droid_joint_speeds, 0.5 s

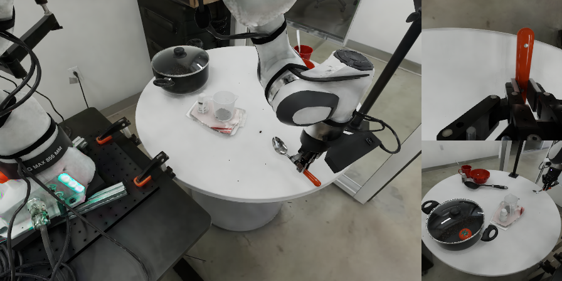R joints -39 47 0 -107 0 155 -113, 482 -387 52, 0 0 -100, -96 27 -1, 14. Camera 49 -466 604, 45 48 -76, 69 -72 -4

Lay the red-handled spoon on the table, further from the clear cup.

[0.12, 0.24, -0.02, 0.48, 0.01, -0.25, 0.09, 1.00]
